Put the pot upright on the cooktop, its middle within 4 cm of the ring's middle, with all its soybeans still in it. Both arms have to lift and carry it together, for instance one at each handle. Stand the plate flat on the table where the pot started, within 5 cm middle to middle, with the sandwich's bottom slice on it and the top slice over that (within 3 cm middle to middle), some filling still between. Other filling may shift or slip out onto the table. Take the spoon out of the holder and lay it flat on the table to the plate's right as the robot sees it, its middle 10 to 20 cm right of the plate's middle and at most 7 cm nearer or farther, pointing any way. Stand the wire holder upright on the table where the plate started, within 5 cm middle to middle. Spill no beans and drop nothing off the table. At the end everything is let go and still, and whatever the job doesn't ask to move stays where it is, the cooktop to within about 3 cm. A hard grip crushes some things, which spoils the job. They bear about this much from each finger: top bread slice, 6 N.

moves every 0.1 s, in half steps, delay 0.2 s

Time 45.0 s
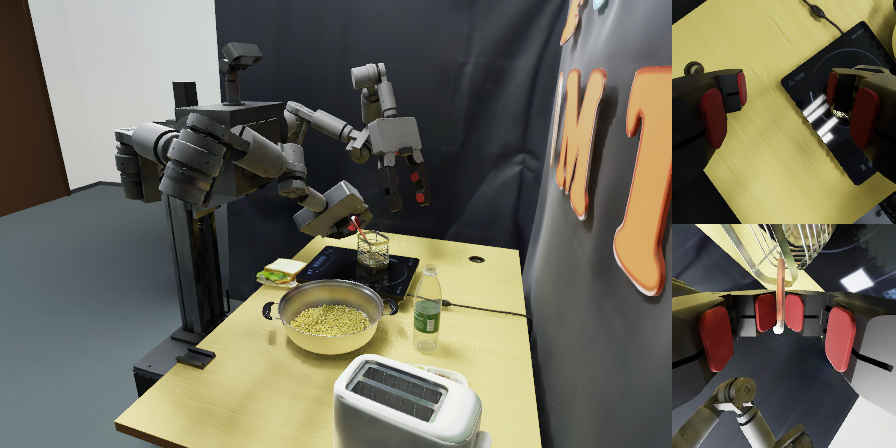C520 R517620571538550578419559501003e442529436 L561605584521591464414499449106e534561661

hold
hold
hold
hold
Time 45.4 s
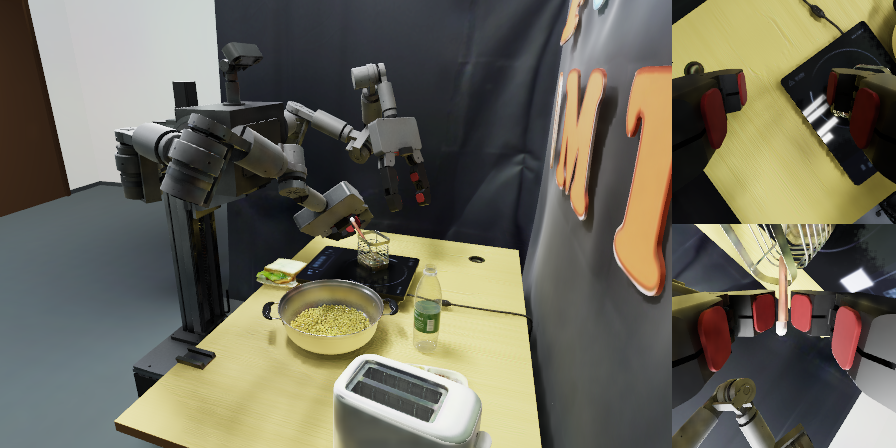C520 R517620571538550578419559501003e443529436 L561605584521591464414499449106e534561661

hold
hold
hold
hold
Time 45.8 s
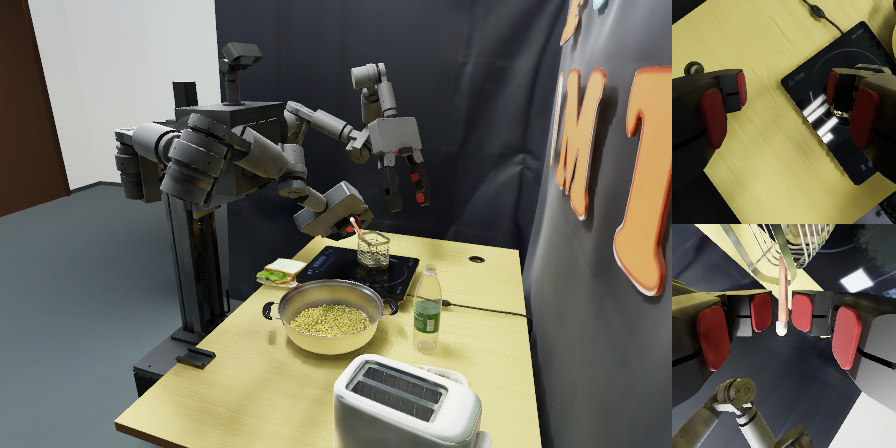C520 R517621571538550578419559501007e443529436 L561605584521591464414499449106e534561661

hold
hold
hold
hold
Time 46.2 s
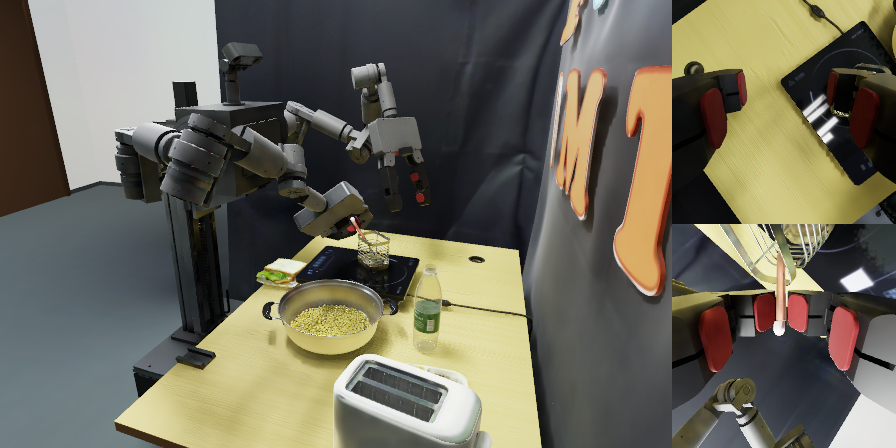C520 R517621571538550578419559502003e443529436 L561605584521591464414499449106e534561661

hold
hold
hold
hold
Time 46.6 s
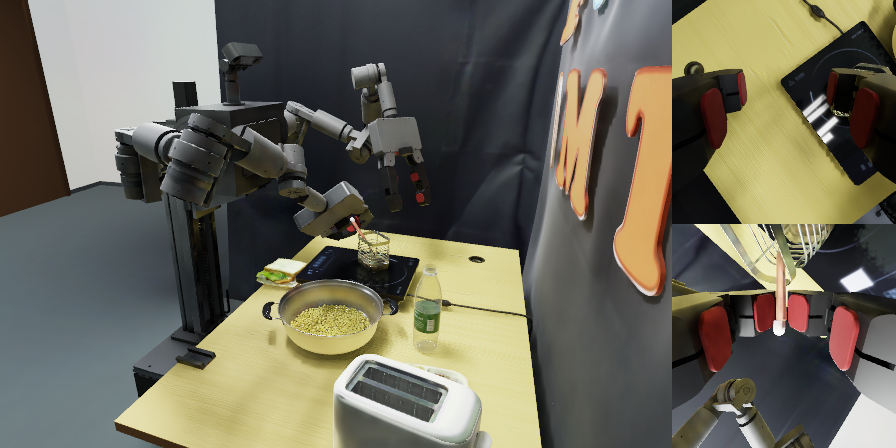C520 R517621571538550578419559502003e443529436 L561605584521591464414499449106e534561661

hold
hold
hold
hold
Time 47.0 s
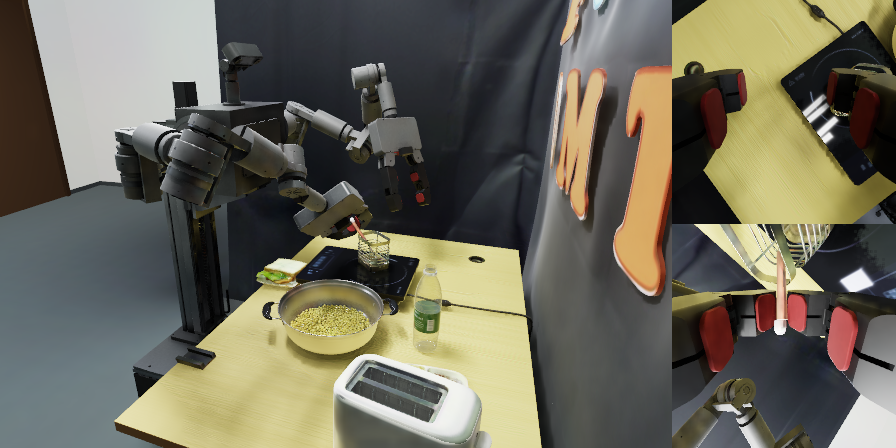C520 R517621571538550578419559501005e443529436 L561605584521591464414499449106e534561661

hold
hold
hold
hold
